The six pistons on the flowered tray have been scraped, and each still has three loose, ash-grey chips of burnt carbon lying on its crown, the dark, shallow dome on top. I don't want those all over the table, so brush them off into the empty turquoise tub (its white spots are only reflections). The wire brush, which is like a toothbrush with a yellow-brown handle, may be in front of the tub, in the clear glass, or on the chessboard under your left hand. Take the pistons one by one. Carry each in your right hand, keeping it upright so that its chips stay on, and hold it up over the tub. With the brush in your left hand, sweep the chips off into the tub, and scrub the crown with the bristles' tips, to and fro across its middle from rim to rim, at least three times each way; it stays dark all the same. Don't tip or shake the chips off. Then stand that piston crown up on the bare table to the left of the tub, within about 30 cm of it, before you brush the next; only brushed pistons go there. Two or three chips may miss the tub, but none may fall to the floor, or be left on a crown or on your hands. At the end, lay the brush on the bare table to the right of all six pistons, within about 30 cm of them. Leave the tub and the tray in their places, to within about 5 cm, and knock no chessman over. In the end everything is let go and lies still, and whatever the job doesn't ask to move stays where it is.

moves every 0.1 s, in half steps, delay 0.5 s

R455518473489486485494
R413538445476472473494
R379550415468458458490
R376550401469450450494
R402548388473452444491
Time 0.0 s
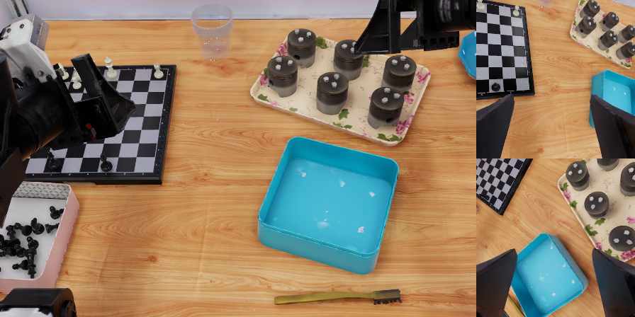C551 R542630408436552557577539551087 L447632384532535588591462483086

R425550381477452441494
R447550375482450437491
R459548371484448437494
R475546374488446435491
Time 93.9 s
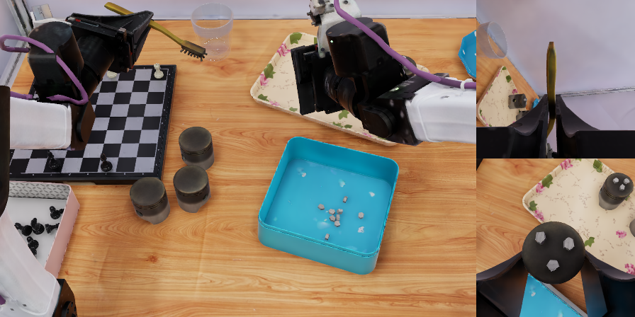C551 R522654411471544585595499532056 L457633434529499596514401494007

R478512459502478500490 L606506442502530500494
R479500481504486502490 L583506451502522500494
R480490495506490502490 L567504458502518500494
R482488501506492504490 L538502474502510500494
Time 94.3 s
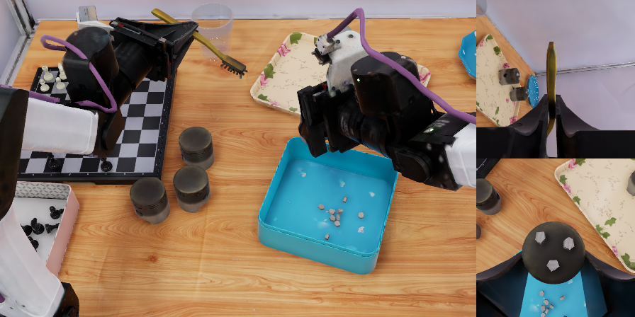C551 R521655393455544577586499550056 L476635428545499590513401492007

R484488501506492502490 L515500489
R484488501506494502490
R486490501506494502490 L496502502
R486490501506496502490 L496502502
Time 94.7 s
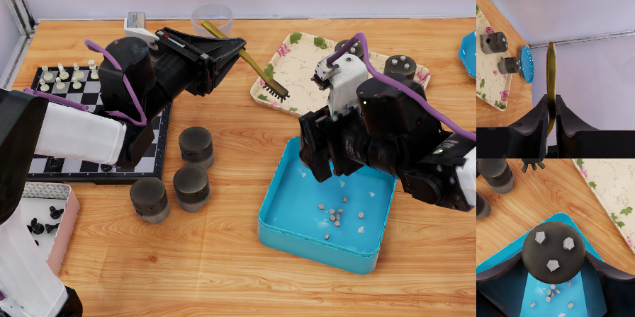C551 R520659386450547573582500557056 L494636419559499581511401490007

R490492501504496502490 L496502502
R494498502
hold
hold
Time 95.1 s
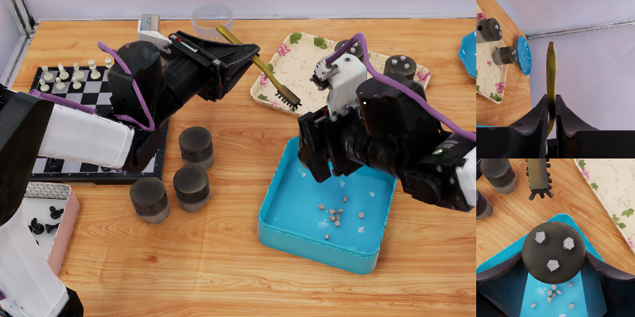C551 R519658386449546572581499558056 L497636416562498579511401489007

R502504502
R502504502
R502504502
R502504502
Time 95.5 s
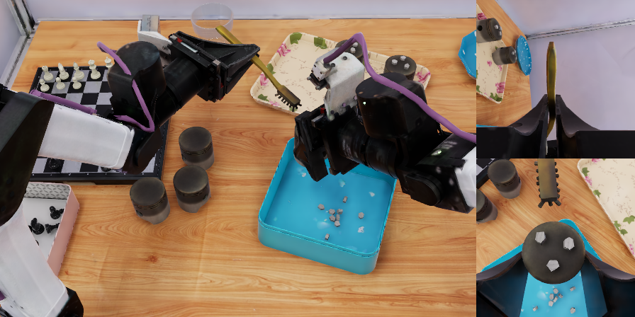C551 R518657386446543572580499560056 L497636416562498579511401489007

R502504502
R502504502
R502504500
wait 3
R508500506500504500490 L510506495500504500494
R515500513500506500490 L519514489
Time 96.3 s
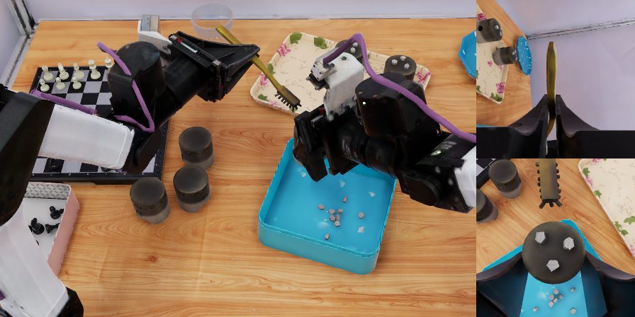C551 R518657386446544572580499560056 L497636416562498579511401489007

R515500511 L523520487500506500494
R512500509 L523520483500506500494
R506500504 L519508487500506498494
L513498491
L508492492
L508494494
L508494494
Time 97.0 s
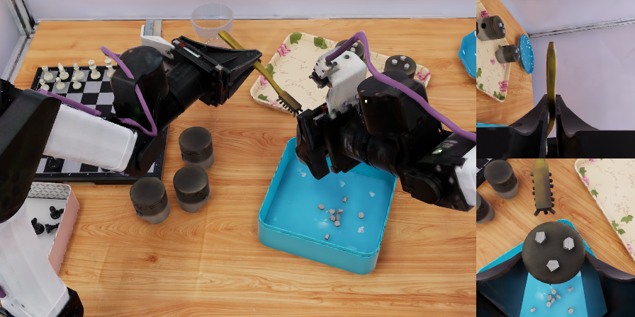C551 R519657387447544573581499559056 L498639416563499578512401490007

L508496494
L508496494
L506496496
L502496498
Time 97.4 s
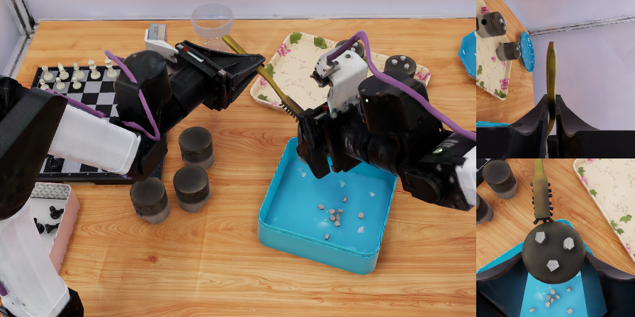C551 R519657387448544573581499559056 L499640415563499578511401489007

hold
hold
L523500481500508500494
L548504461500514500494
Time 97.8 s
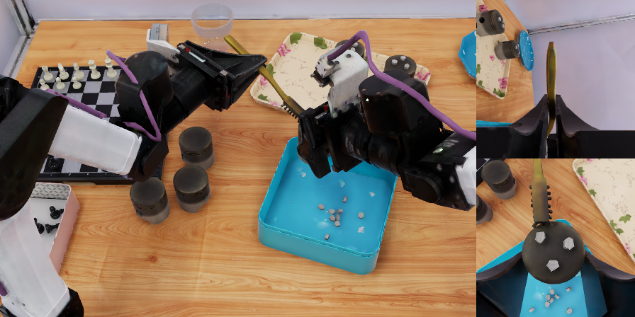C551 R519657388448544573581499558056 L500640414564499577511401489007

L569504442500522500494
L576506434500524500494
L523508479500508502494
L473508524500492502494
R492500494500498500490 L435504556496480498494
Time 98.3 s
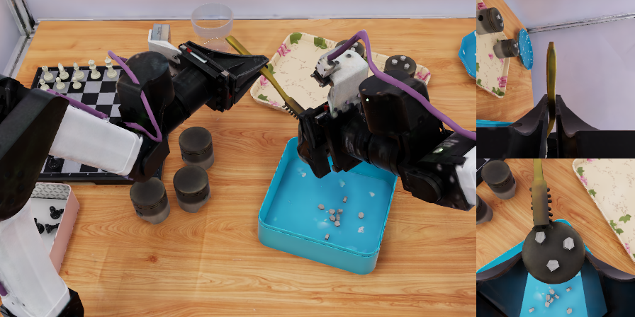C551 R519657388448544573581499558056 L502639413565498576510401489007

R485500487500494500490 L418502569492474494494
R473500476500490500490 L441504547496482498494
R462500468500486500490 L471508522502490504494
R468500472500488500490 L513508489504504506494
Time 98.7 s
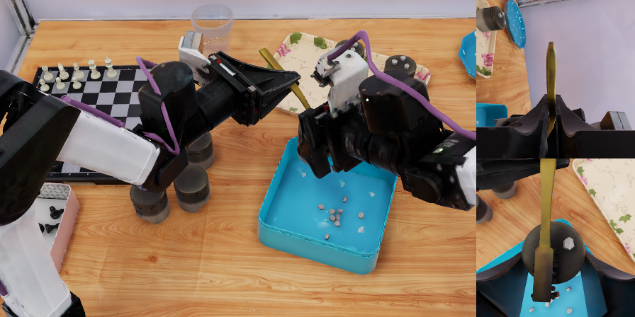C551 R519657388448544573581499558056 L512639405573498568509401488007

R481500483500492500490 L538508468504512506494
R494500496 L559508447502520504494
R498500498 L570508438502522504494
R510500509500504500490 L521508479502508504494
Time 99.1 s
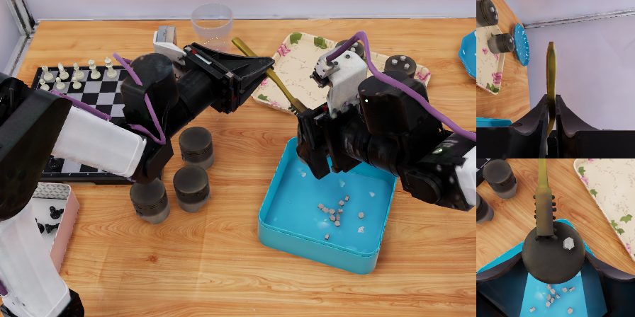C551 R518657387447544572580499559056 L502639413565498576508401490007

R519500517500508500490 L473508522502492504494
R517500515500508500490 L433506558498478500494
R512500509 L414504571494474496494
L466506528498490500494
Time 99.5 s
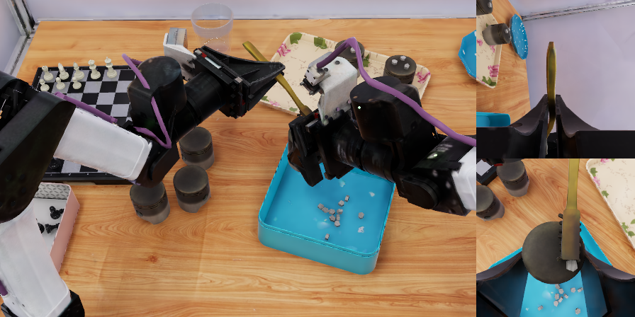C551 R515657384444544570578499562056 L508639408570498571508401489007

L521508481504506504494
L565510442504520506494
L585510423504528506494
L530510472504510506494
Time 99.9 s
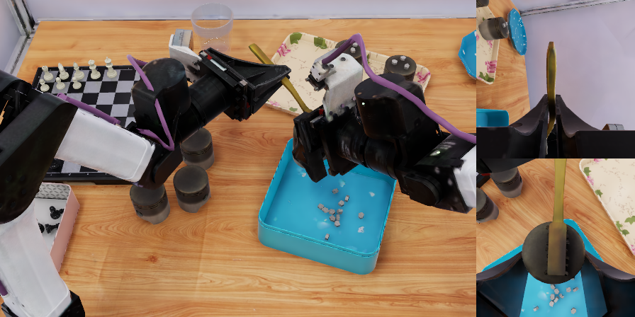C551 R517657386446544572580499560056 L507639409569498572508401489007

L473508524502490504494
L430508562502478504494
L411508577502472504494
L435508552502480504494
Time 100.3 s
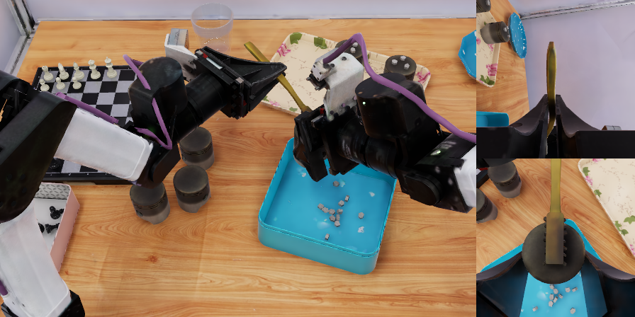C551 R518657386446544572580499560056 L509639407571497571507401489007

L464508528502490504494
L487508509502496504494
L494508506
L494508504
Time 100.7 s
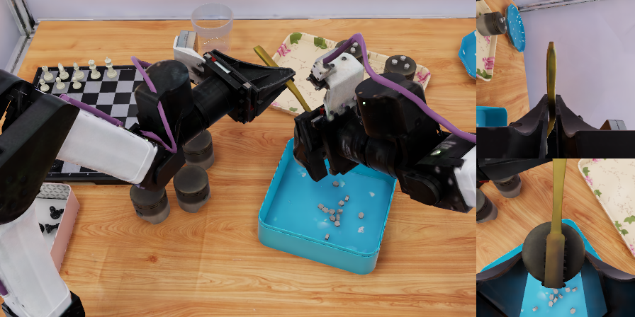C551 R518657386446544572580499560056 L508639408570497571508401489007

L494508506
L494506504
L496506502
L496504502
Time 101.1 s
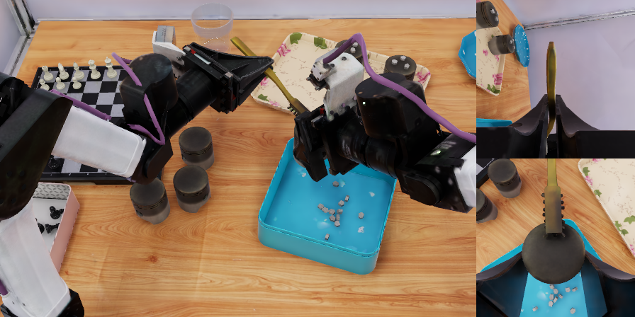C551 R518657386446544572580499560056 L502639413565497576508401489007

L498506502
L498506502
L498506502
L498506502
L498506502
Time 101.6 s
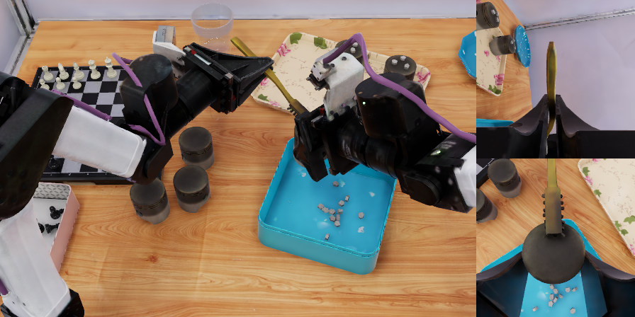C551 R518657386446544572580499560056 L502639413565497576509401488007

L498506500
L498506502
L498506500
L498504500
L500504500
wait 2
L525502481498508500494
L548504463498514500494
L572502438498522502494
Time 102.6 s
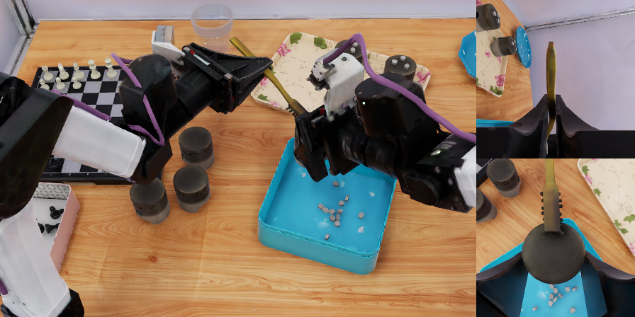C551 R518658386447544572580499560056 L502639413565497576510401488007

L593502417498530502494
R498496502 L544502461498516500494
R498496502 L485500513500496500494
R498496502 L437492554496482494494
R498496502 L414490573495474490494
R498496502 L466494528498490496494
R498496502 L527496478504508502494
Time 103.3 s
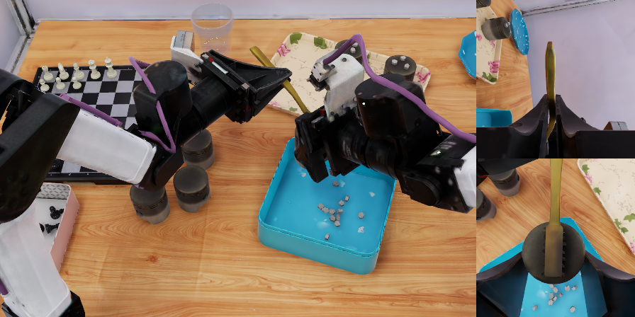C551 R518658386447545572580499560056 L511640406572498570510401488007

L580494433504524500494
L603492410504534500494
R498494502 L551494455504518500494
R498494502 L487496511502498500494
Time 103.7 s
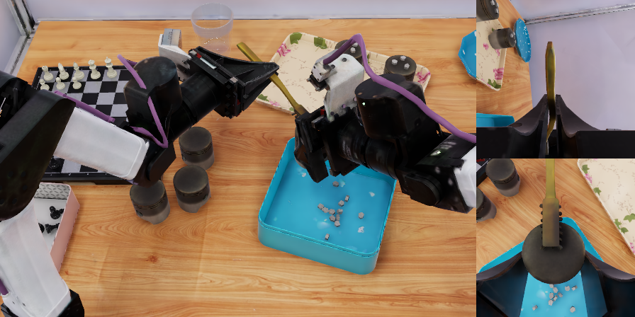C551 R518658386447544572580499560056 L503641412566499575510401490007

L437492554498482496494
L412490573494474492494
L466494530498488498494
L527498478504508502494
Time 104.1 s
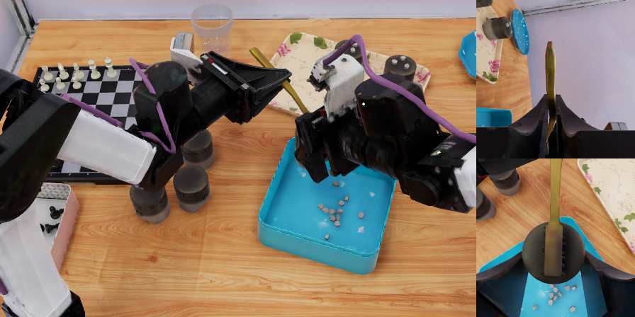C551 R518658386447545572580499560056 L511641406572499570509401489007

L580494433506524502494
L601492410506534502494
R498496502 L549496457504518502494
R498496502 L487496511502498502494
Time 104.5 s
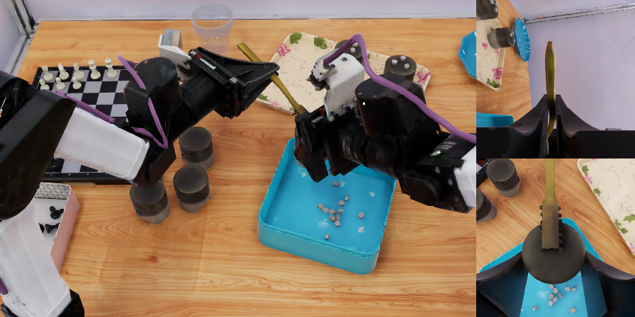C551 R518658386447544572580499560056 L503641412566499575509401490007

L439492553498482496494
L414490573494474492494
L374472593498462498494
L342454605504454504494
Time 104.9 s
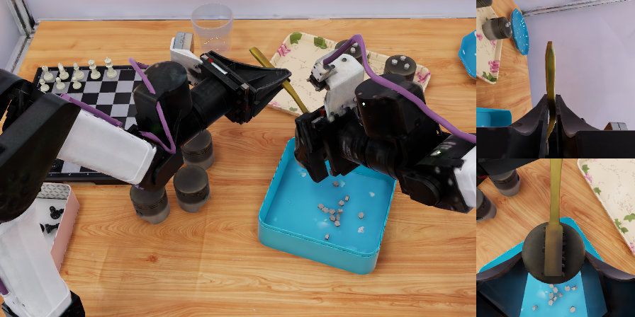C551 R518658386447544572580499560056 L511641406571499570509401488007

R451498479500492500490 L318436602506448502494
R404502456500486500490 L310412593512448501494
R363502438498480498490 L311412577514450497494
R349504437498482500490 L310424567514452497494
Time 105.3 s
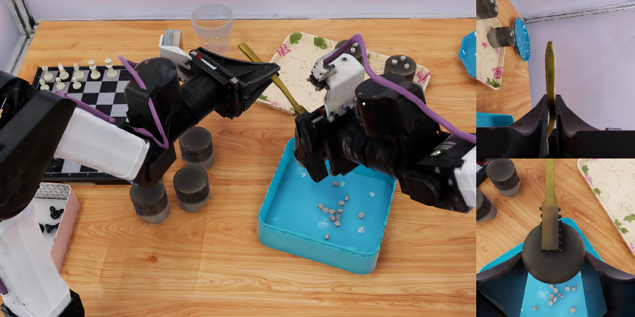C551 R518658386447544572580499560056 L502641412566499575509401491007

R359502446498488498490 L373442541512468497494
R365502450500492498490 L439444520512484497494
R365502450500492498490 L498440508516498497494
R365506446500492498490 L516438503516504497494
